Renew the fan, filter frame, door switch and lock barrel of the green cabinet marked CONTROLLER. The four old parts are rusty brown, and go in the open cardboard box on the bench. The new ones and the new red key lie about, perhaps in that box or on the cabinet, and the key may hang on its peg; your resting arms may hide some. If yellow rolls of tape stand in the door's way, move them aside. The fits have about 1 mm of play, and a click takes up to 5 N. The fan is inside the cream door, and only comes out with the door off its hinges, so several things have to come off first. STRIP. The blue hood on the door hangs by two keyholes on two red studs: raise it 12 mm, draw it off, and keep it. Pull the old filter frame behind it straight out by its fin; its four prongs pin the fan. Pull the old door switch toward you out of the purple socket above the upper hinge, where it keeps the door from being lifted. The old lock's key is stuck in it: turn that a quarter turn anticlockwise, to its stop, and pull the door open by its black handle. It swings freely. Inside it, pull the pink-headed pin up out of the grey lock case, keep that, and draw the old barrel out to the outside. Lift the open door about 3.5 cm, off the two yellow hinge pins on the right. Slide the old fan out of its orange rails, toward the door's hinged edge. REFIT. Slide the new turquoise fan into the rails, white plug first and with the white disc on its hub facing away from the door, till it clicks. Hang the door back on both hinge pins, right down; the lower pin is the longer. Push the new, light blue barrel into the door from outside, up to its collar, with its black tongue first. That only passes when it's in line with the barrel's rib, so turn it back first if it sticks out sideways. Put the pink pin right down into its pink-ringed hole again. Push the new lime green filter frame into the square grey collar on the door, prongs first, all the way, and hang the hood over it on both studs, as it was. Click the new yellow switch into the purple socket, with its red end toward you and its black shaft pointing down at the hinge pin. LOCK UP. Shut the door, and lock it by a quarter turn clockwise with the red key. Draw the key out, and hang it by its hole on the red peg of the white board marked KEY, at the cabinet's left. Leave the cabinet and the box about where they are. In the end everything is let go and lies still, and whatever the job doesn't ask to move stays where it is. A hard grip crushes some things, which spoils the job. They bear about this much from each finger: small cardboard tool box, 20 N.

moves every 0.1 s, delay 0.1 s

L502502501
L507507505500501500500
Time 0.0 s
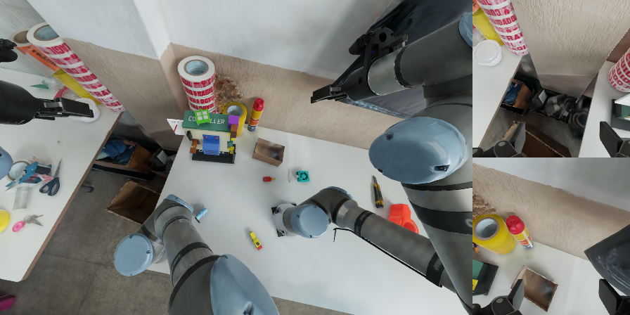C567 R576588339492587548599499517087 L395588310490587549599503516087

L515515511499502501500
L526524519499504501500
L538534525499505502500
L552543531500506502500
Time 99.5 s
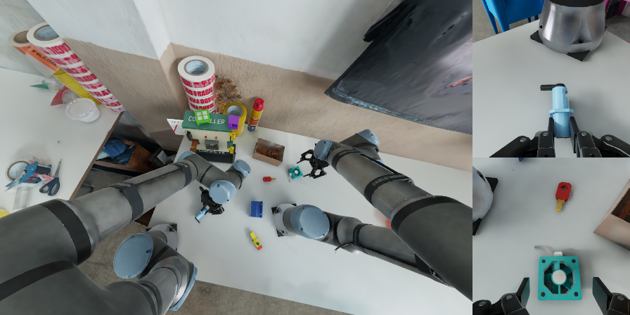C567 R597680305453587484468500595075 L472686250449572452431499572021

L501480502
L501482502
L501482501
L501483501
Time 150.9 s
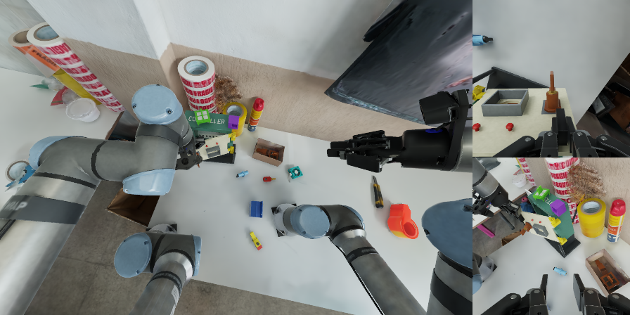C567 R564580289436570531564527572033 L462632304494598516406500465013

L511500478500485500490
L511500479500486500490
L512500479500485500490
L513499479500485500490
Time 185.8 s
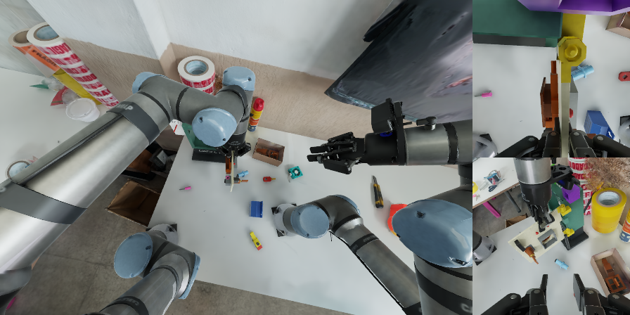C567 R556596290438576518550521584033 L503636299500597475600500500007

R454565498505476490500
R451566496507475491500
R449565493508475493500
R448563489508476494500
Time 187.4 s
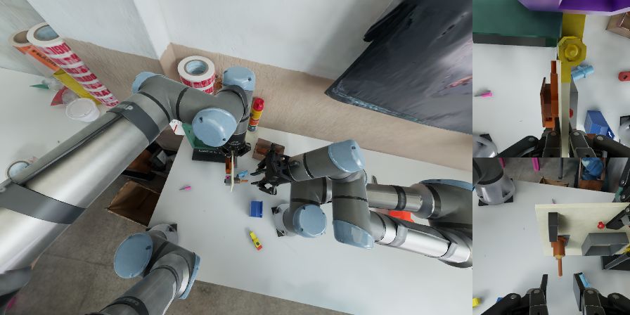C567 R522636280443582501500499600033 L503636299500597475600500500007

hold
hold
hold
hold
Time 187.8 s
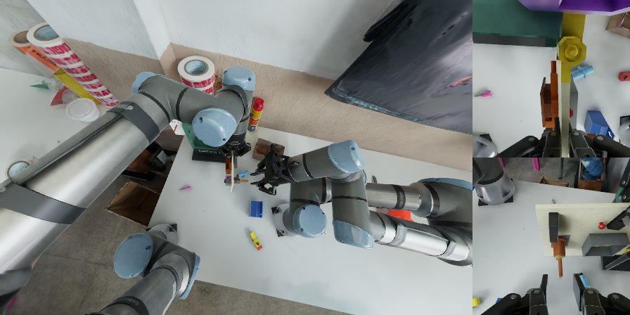C567 R522636280443582501500499600033 L503636299500597475600500500007

hold
R497505501500499501493
R494510502500499501493
R494511502500499501493
R492514502500499501490
R491516502
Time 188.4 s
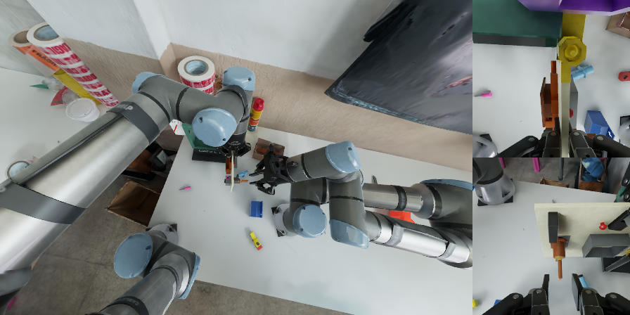C567 R521639281442581500499499600026 L503636299500597475600500500007

R489518502500499502500
R491515502
R490516501
R489517501
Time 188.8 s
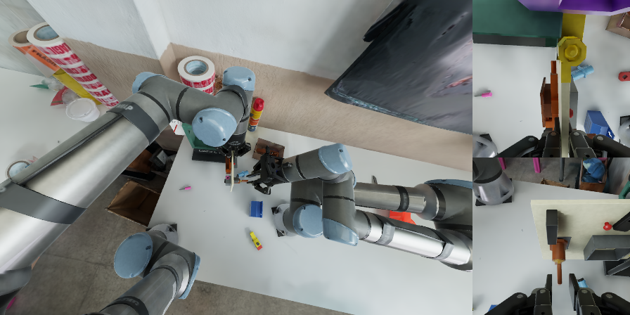C567 R519642281441581500498499600023 L503636299500597475600500500007

R490515500
R490514500
R491513500
R492511500
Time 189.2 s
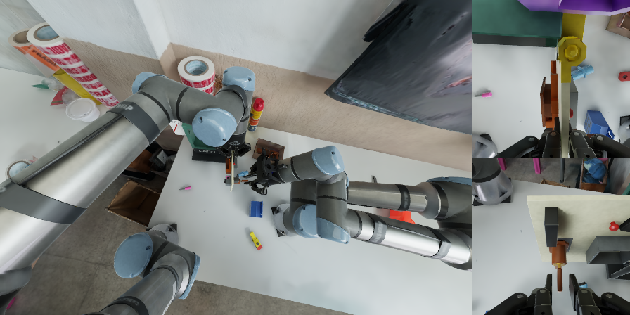C567 R516646281441580500498499600023 L503636299500597475600500500007

R493510500
R495507500
R497504500
R499503500500499500476
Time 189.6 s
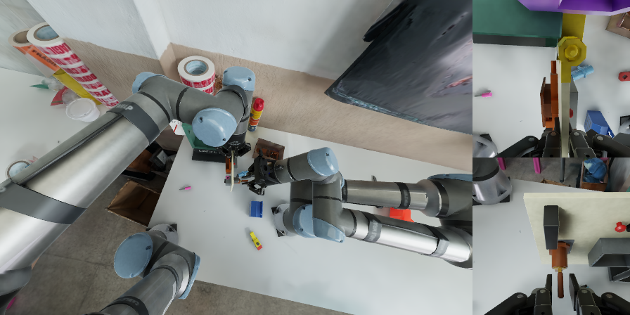C567 R515648281441580500498499600023 L503636299500597475600500500007

R499501500500499500476
R500501500500499500476
hold
R500500500500500500485
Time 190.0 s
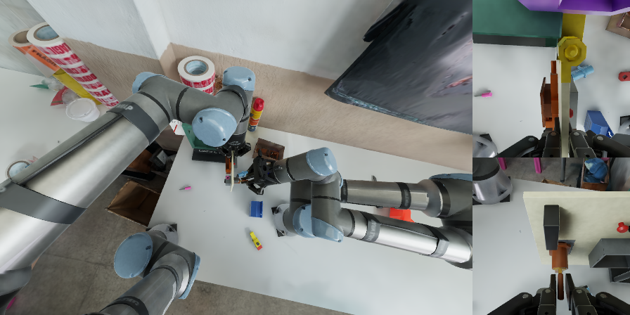C567 R515648281441580499497499600007 L503636299500597475600500500007

R500500500500500500492
R500500500500500500493
R500500500500500500493
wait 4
R502500500
R504499500
R508499500
R511499500
R515499500
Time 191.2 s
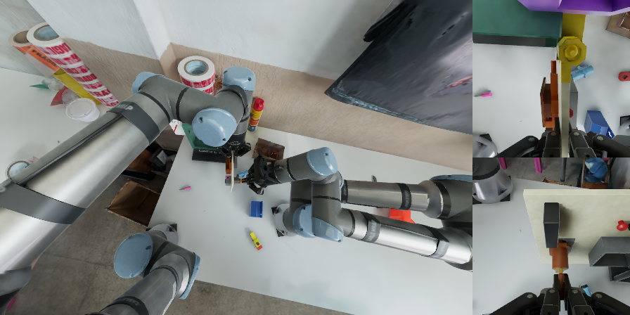C567 R516648281441581499497499600007 L503636299500597475600500500007

R519499500
R520500500
R520500500
R520499500
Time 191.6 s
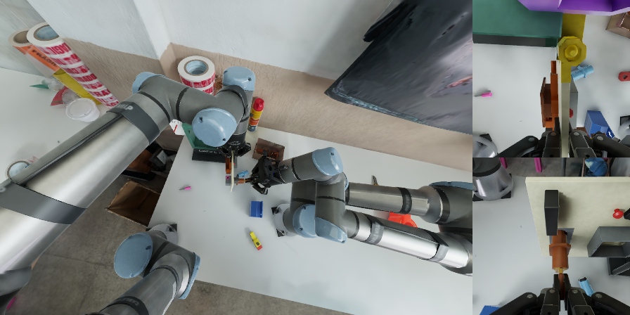C567 R520648281441581499497499600007 L503636299500597475600500500007

R519499500
R517499500
R515499500
R513500501500501498493
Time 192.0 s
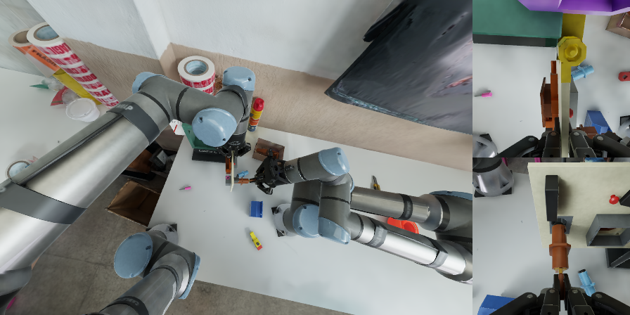C567 R525648281441581499497499600007 L503636299500597475600500500007

R512501501500501496493
R511502501500501495493
R510501502501501494493
R509502502501500494493
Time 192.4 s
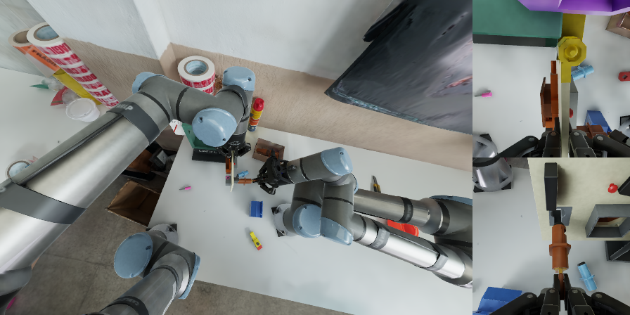C567 R527649281444583500498499600007 L503636299500597475600500500007

R508501501501500495493
R507501501500500496493
R506501501500500496493
R505501502501500496493
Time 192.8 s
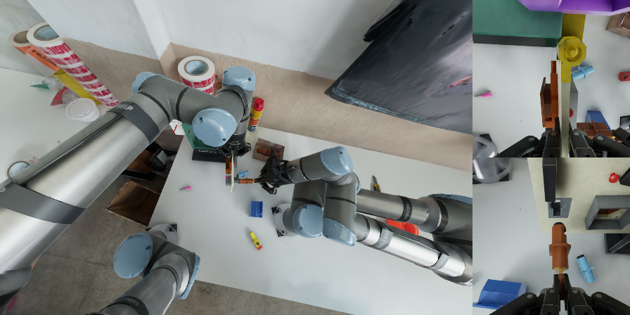C567 R529650282447585500498499600007 L503636299500597475600500500007

R504501502501501495493
R504501502501501495493
R503501502501501495493
R503500502501500496493
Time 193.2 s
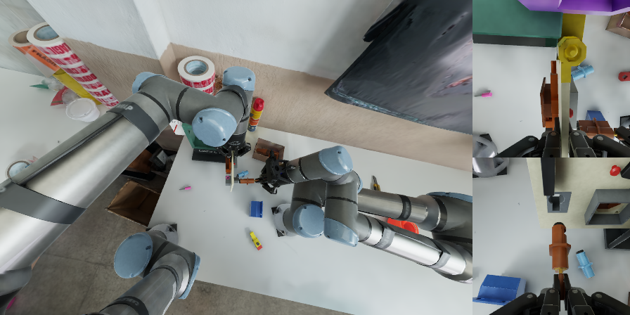C567 R531651282451587501499498600007 L503636299500597475600500500007

R503500502501500496493
R503501501501500496493
R503501501500500496493
R502497501
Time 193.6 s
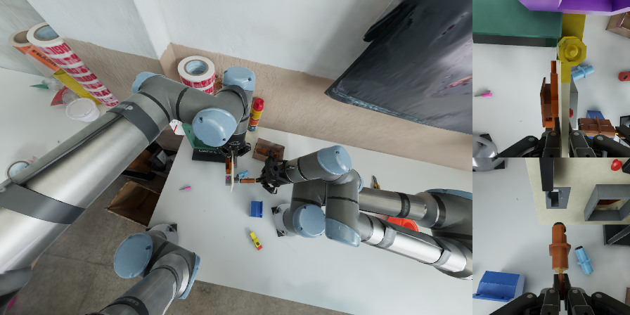C567 R531651282454589501499498600007 L503636299500597475600500500007

R501494501
R500494501
R500495500
R500496500
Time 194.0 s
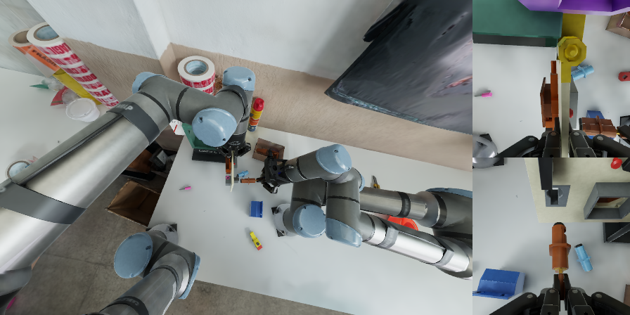C567 R532650283456590501499498600007 L503636299500597475600500500007

R500497500
R500497500
R499498500
R499498500
hold
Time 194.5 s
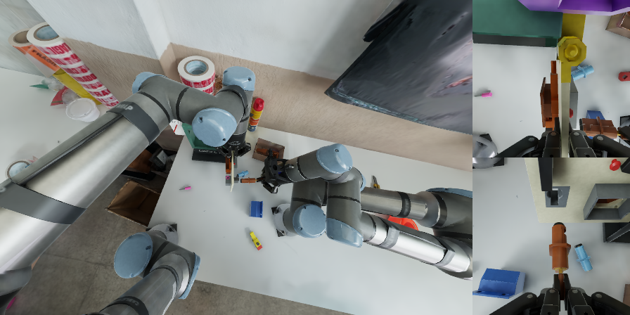C567 R532650283456590501499498600007 L503636299500597475600500500007

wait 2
R500500502
R501499508501501500493
R502497516502502499493
R504496527502503498493
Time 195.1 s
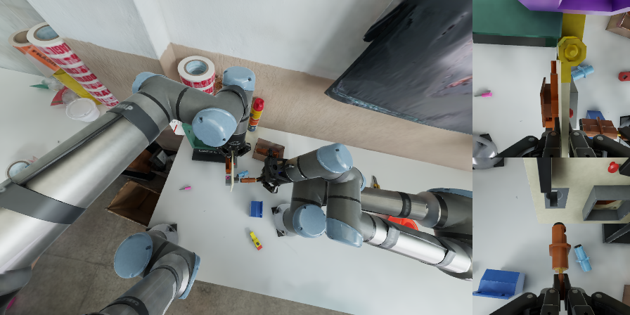C567 R532649283456590502499497600007 L503636299500597475600500500007

R507496539503505497493
R511498552503506496493
R517501564503507496493
R524505575502507496493
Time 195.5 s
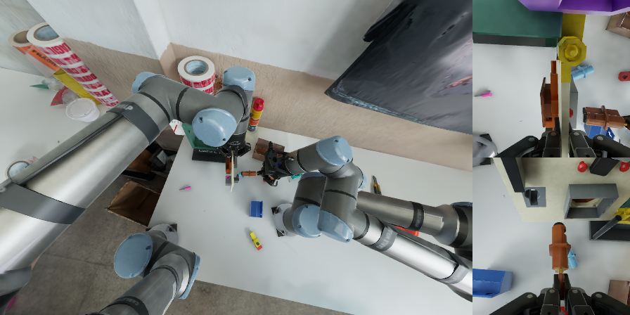C567 R534648295459591507504495600007 L503636299500597475600500500007

R533511583502508497493
R544517588502508497493
R554523589502508498493
R563527586502508499493
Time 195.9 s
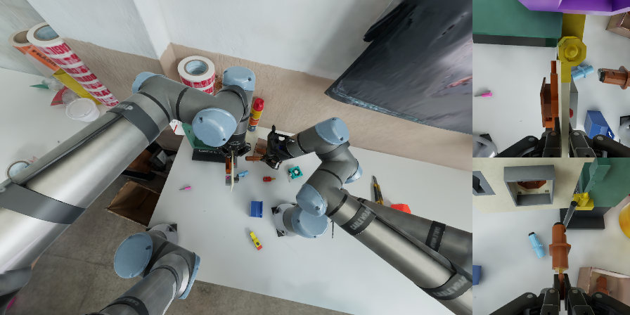C567 R542652316462592511510493599007 L503636299500597475600500500007

R568530578502507500493
R568530567501506500493
R562528553501505500493
R549522538501504500493
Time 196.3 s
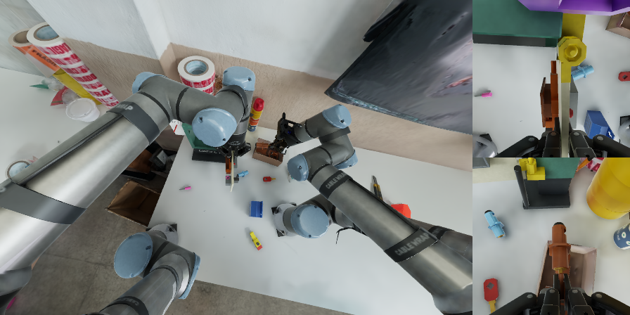C567 R555658332463592513515492599007 L503636299500597475600500500007

R533515523501503500493
R519509513
R510505506
R505503503
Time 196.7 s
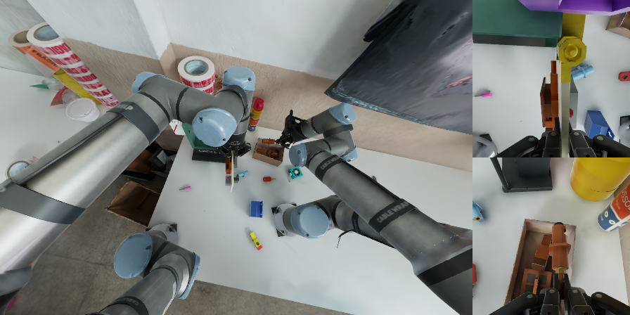C567 R563661338463592515517491598007 L503636299500597475600500500007

R502501501
hold
hold
hold
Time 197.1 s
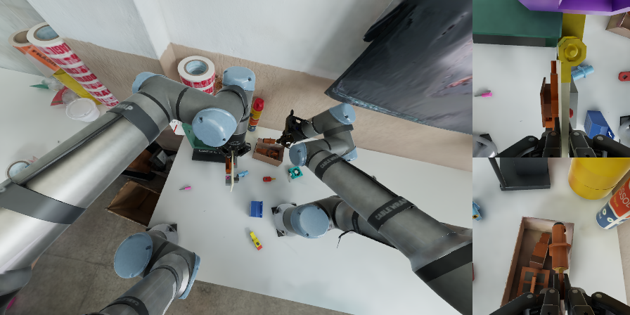C567 R563661338463592515518491598007 L503636299500597475600500500007

hold
R500506500
R500512501
R500518501
R500523500
R500522500499501500493
R500522499
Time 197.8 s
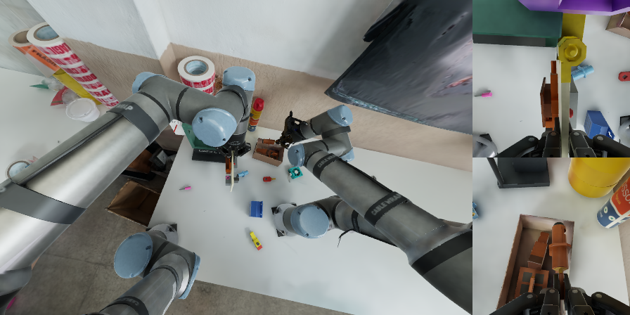C567 R563665338463592515517490598007 L503636299500597475600500500007

R500521499
R500518499
R500515499
R500511499
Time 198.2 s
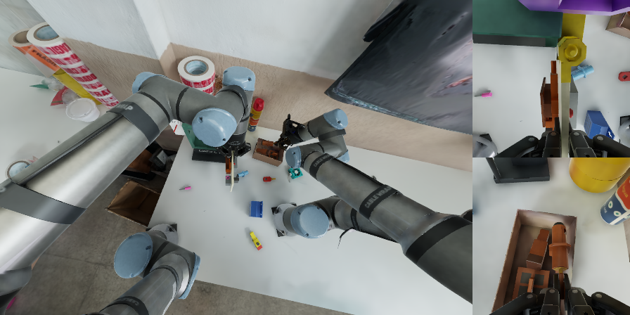C567 R563670339463592515518491598007 L503636299500597475600500500007

R500507499
R500504499500500500514
R500502499500500500509
R500502499500500500509
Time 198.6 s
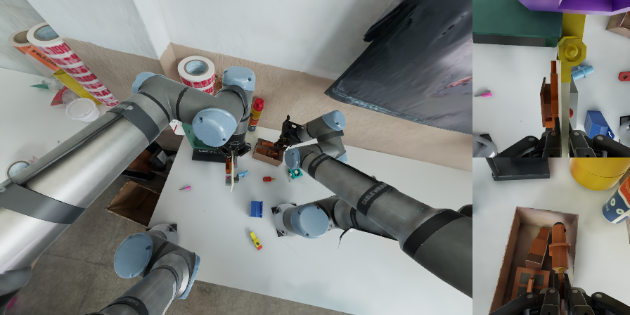C567 R563671339463592515518491598008 L503636299500597475600500500007

R500501499500500500509
R500501499500500500507
hold
hold
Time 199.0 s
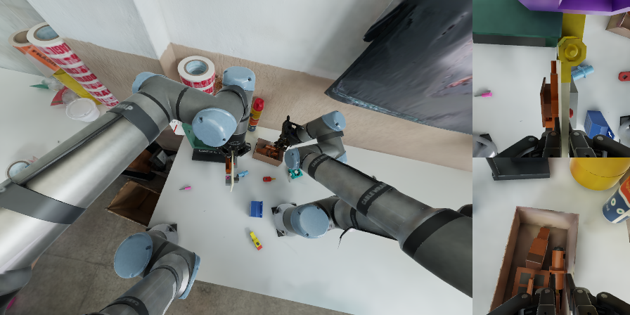C567 R563672338463592515518491598016 L503636299500597475600500500007

hold
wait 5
R500494501
R500488501
R500488501
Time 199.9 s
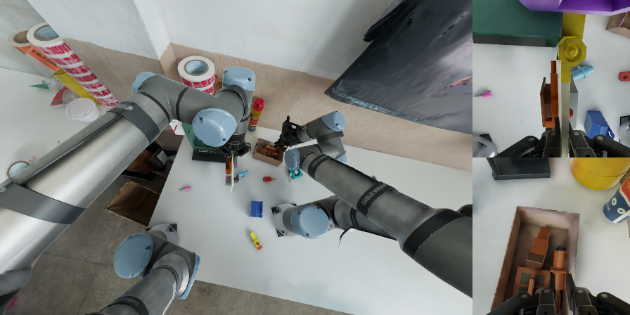C567 R563671338463592515518491598016 L503636299500597475600500500007

R500483502
R500481501
R500478501
R500482501
